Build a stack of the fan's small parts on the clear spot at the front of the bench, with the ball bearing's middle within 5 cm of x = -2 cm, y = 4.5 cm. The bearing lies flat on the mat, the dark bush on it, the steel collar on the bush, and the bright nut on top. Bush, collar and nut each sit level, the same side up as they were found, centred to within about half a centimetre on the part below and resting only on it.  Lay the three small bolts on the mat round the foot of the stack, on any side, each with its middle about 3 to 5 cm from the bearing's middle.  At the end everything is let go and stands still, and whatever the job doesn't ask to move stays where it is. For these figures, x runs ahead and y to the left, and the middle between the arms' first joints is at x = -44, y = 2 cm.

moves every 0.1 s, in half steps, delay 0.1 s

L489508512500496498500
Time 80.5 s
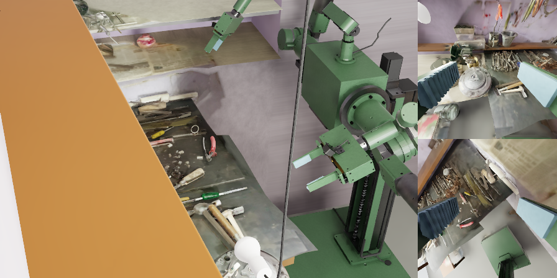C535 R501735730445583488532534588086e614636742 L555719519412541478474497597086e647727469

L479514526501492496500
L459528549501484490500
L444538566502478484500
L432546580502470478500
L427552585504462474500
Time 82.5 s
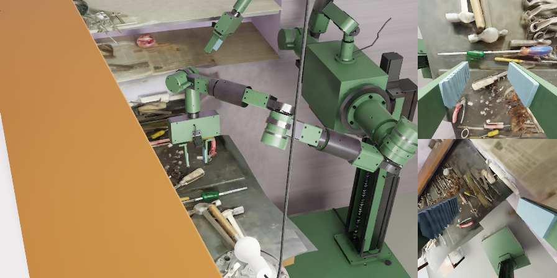C535 R501735730445583488532534588086e614636742 L485768597503599487406499465055e543693551

L438568581519470507500
L456562561511482505500
L473558543506490501500
L485542527
L494532517
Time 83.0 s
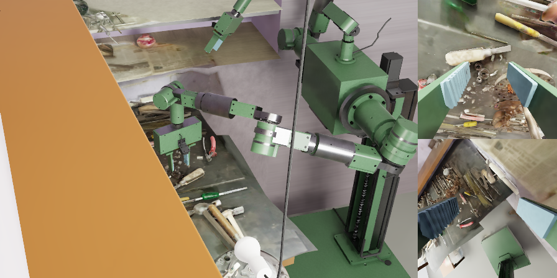C535 R501735730445583488532534588086e614636742 L472784612500600499416499446053e537707562

L498514510
L500502506
L501498504
L503498505
L503498505
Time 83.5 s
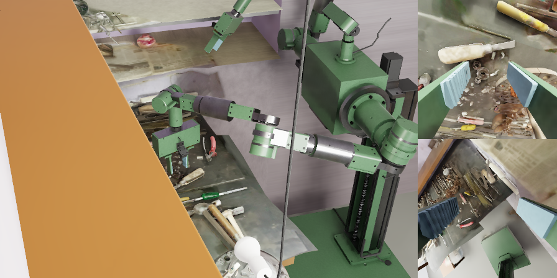C535 R501735730445583488532534588086e614636742 L471787614500600499416500446053e537710564

L501498504
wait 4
L490498498502500500460
L481494493502500500460
L485520492500500500475
L493548494500500502494
L499552496
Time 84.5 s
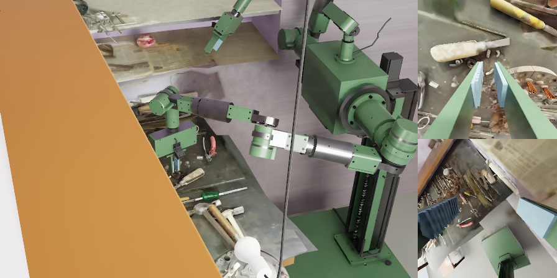C535 R501735730445583488532534588086e614636742 L468789613499600501416500446016e536712565

L500544498
L500530500
L500520500
L500510500
hold
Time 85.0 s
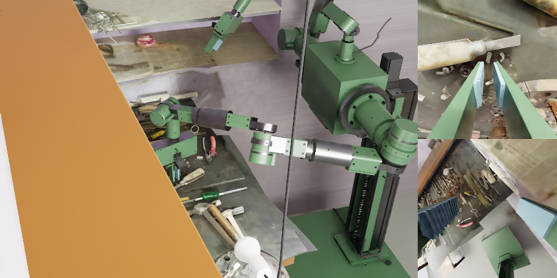C535 R501735730445583488532534588086e614636742 L468797613499600501416499446014e536716564

hold
hold
L501508496499502498500
L503518497499504498500
L503520497
L503518497
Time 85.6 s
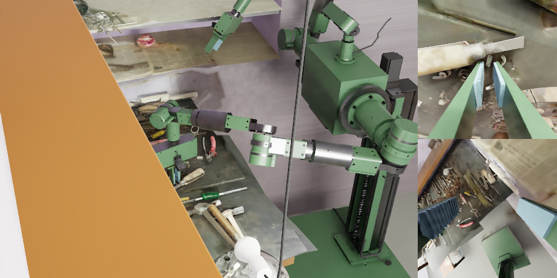C535 R501735730445583488532534588086e614636742 L469800612500600500415500447014e535718564

L502510499500500500486
L500504498500500500486
L500500498500498500493
L500500500500500500493
L500500500500500500493
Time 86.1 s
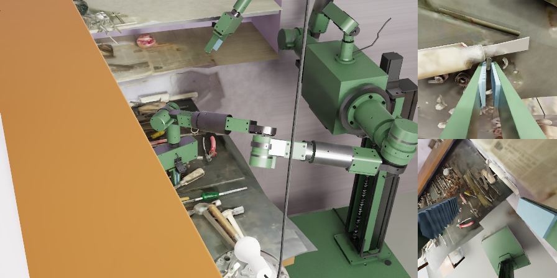C535 R501735730445583488532534588086e614636742 L469802612500600500415500447007e535718563

hold
L494484500
L487468501
L495454503502496500493
L505442503502494500493
L530450505500484500493
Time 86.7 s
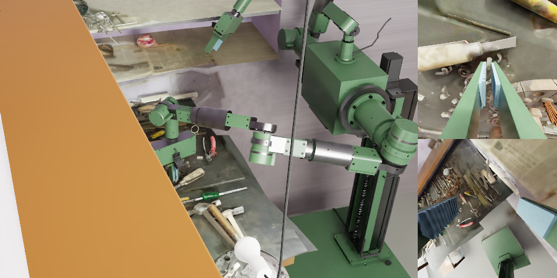C535 R501735730445583488532534588086e614636742 L468795612500600500416500446007e536715563

L551462511500476502493
L582476517500464502493
L608486523500452502493
L604494522500458500493
L590500519502466500493
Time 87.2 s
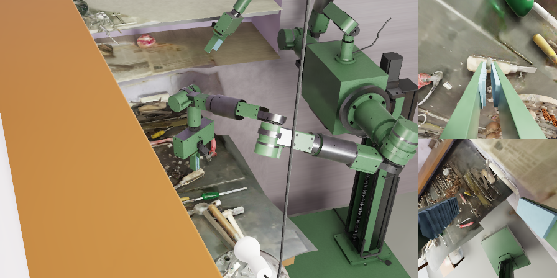C535 R501735730445583488532534588086e614636742 L488789617500600500438500422007e539703554

L557530510500474500493
L530554504498482500493
L514556502500492500493
L505546503
L501532502
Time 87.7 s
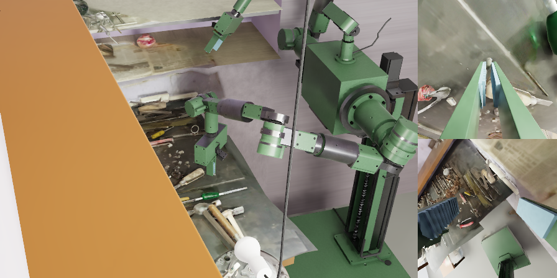C535 R501735730445583488532534588086e614636742 L499798619499600500453500412007e540701551

L500522500
L500510500500500500514
L500502500500500500510
hold
hold
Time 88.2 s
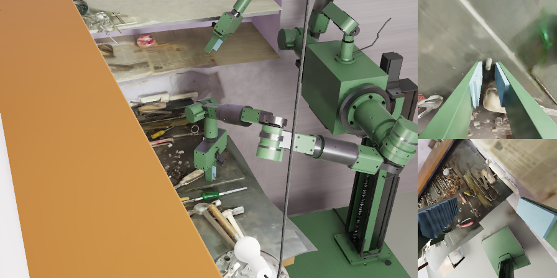C535 R501735730445583488532534588086e614636742 L499802619499600500453499412018e540703551

hold
hold
L498476500
L496450499
L487438503500484500522
L480440507500468500522
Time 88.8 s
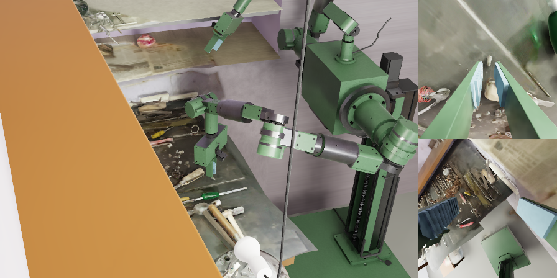C535 R501735730445583488532534588086e614636742 L499796619499600500455500411024e540701552

L450468508500446500509
L422496507500428498500
L409508510499418498500
L408508514498414500500
L414512515500424500500
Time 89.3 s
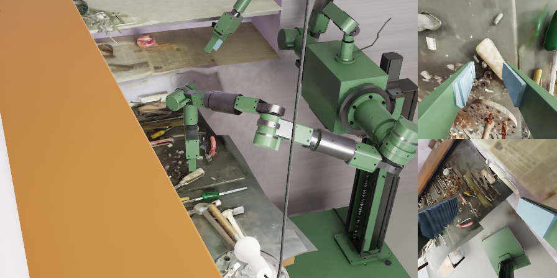C535 R501735730445583488532534588086e614636742 L480790621500600499515499401039e539703563

L420516513500436500500
L451528506500462500500
L481540503500484500500
L495534497500494500500
L502524492
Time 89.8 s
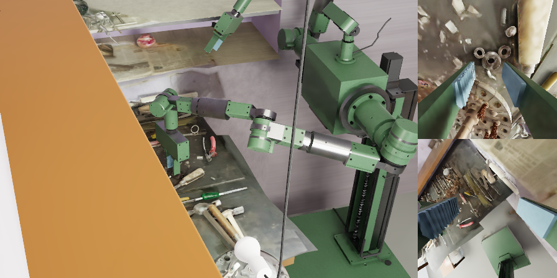C535 R501735730445583488532534588086e614636742 L467796622500600499552500415039e536716577

L503512495
hold
hold
hold
L500506498
L501516496
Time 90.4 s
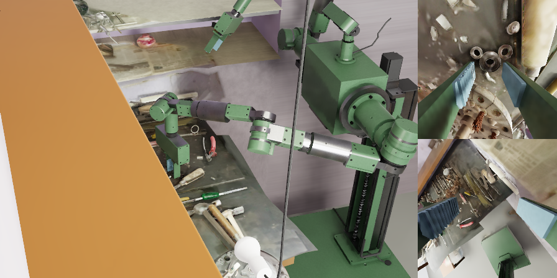C535 R501735730445583488532534588086e614636742 L467798621499600499553500415039e536716576

L501516496
L500512498
L500506498500500500460
L500502500500500500460
L500500500500500500471
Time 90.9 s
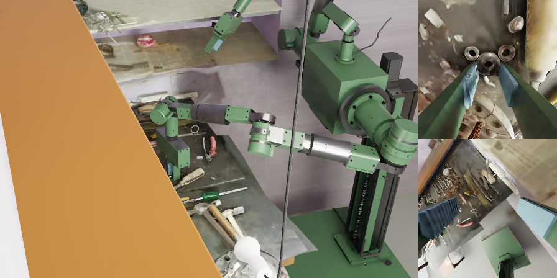C535 R501735730445583488532534588086e614636742 L467801621499600500553500415029e536717575

L500500500500500500471
L500502500500500500471
hold
L499484498
L497466497502500500490
L504452501
L510442502
L535448507
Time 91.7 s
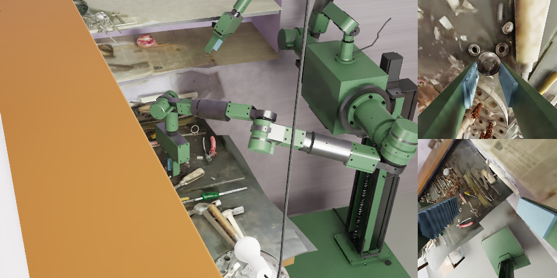C535 R501735730445583488532534588086e614636742 L468793621499600500553500415029e537711572

L557456510
L587472514
L611488518
L613500518
L607506517
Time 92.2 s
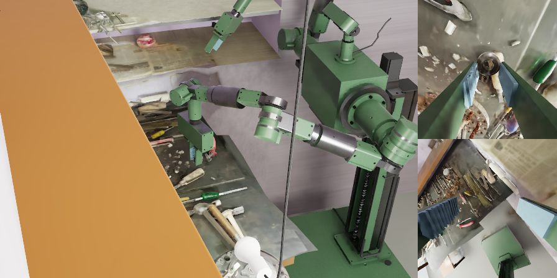C535 R501735730445583488532534588086e614636742 L489788625500600500553500415029e541696563

L579532506
L550556496
L527556492
L512544493
L503530495
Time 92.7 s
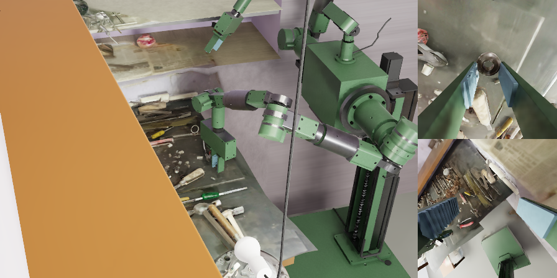C535 R501735730445583488532534588086e614636742 L505798626499600500552500415029e543692558

L503522497
L502512499499500498514
L500504500499500498512
L502502500500500500508
L500500500
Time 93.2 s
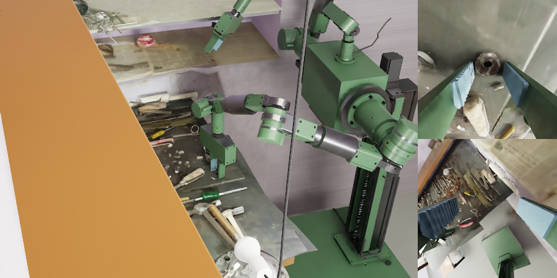C535 R501735730445583488532534588086e614636742 L505801625500600500553500415042e542694558

hold
hold
hold
L500476502
L497452503
L479442503500508500493
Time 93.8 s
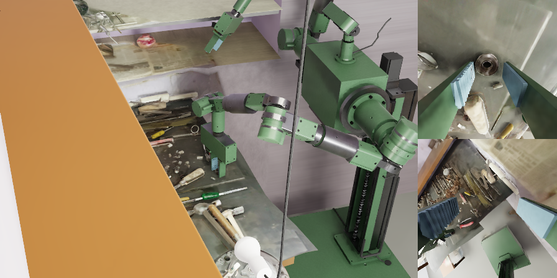C535 R501735730445583488532534588086e614636742 L505799625500600500553499415041e542694559

L461442500500516500493
L426470491500528500500
L399498485500538500500
L388512484500542500500
L386510487500546498500
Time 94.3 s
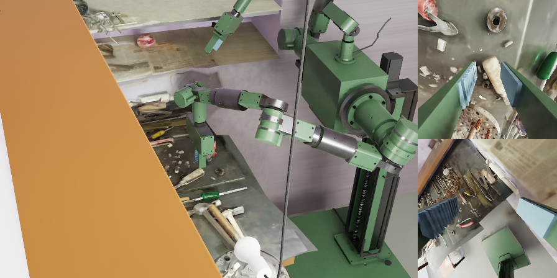C535 R501735730445583488532534588086e614636742 L487790623500600500529500404035e540699562

L402514489500536498500
L420522490500524500500
L452530492500516500500
L479538493500506500500
L494532492
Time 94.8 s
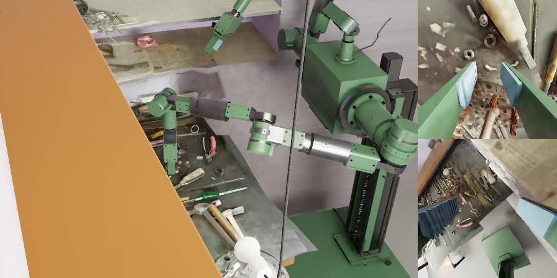C535 R501735730445583488532534588086e614636742 L466794620499600500504500400034e536716575

L501524494
L503512497
hold
hold
hold
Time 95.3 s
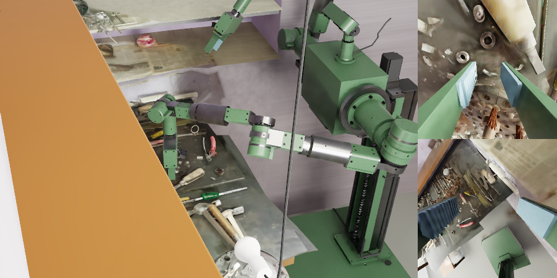C535 R501735730445583488532534588086e614636742 L466798619500600500503500400034e536719575

L496508499
L492518498
L496518499
L499514498
L499506498500502500465
L500502500500502500465
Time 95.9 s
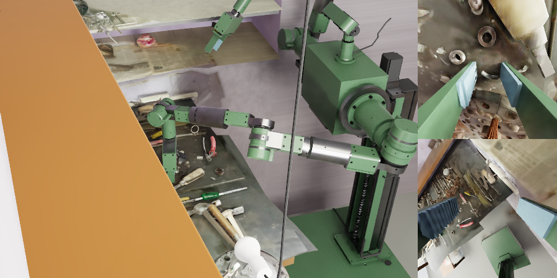C535 R501735730445583488532534588086e614636742 L465802619500600500503500400029e535721575

L500500500500500500477
L500500500500500500477
L500500500500500500477
hold
L504486499
L507472496
L510456501500504500490
L513446507500510498490
